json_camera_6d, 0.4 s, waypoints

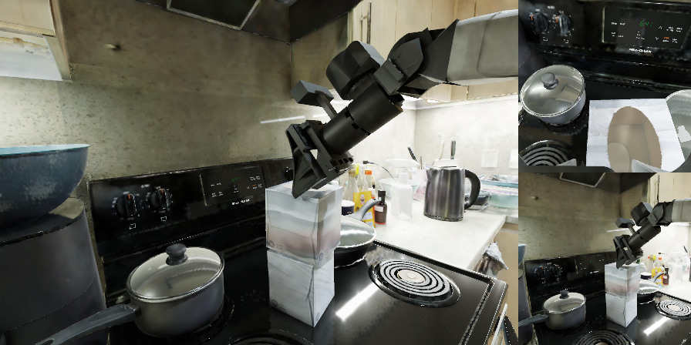R 91 32 422, -57 52 64, 69 -13 72, 62. Camera 369, -5 -99 -15
{"arm": {"position": [0.091, 0.032, 0.422], "rotation": [-0.458, -0.843, 0.283, 0.686, -0.132, 0.715], "gripper": 0.062}}

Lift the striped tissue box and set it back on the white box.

{"arm": {"position": [0.067, 0.037, 0.439], "rotation": [-0.448, -0.858, 0.253, 0.680, -0.143, 0.719], "gripper": 0.056}}
